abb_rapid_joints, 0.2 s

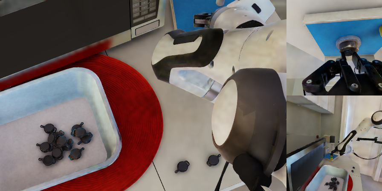R joints -29 71 13 -85 12 200 -26, 760 -291 65, 67 -22 -71, 32 95 1, 22. Camera 162 90 954, 45 -14 -88, -31 -95 0
MoveAbsJ [-29.2,70.6,13.4,-84.5,11.9,200.2,-25.7], vmax, fine, tool0;
g_MoveTo 21.6;

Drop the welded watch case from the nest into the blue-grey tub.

MoveAbsJ [-21.0,59.6,6.9,-96.0,22.8,196.6,-24.9], vmax, fine, tool0;
g_MoveTo 11.3;
